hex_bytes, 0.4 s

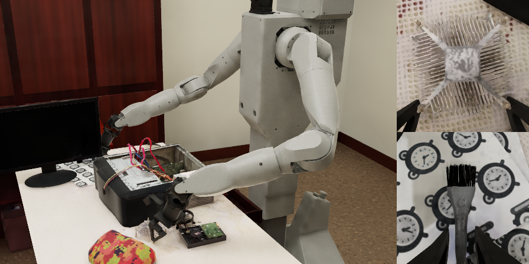R -509 857 1978, -56 82 -14, -26 -1 97, 27. L -129 853 1320, -37 90 22, 51 0 86, 88. Base. Head 0 48. Camera 881, 0 34 94, 100 0 0

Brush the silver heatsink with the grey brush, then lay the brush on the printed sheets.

82E7C87D38148067FBAD47FF8197DA7FF7E9802000800800800800800
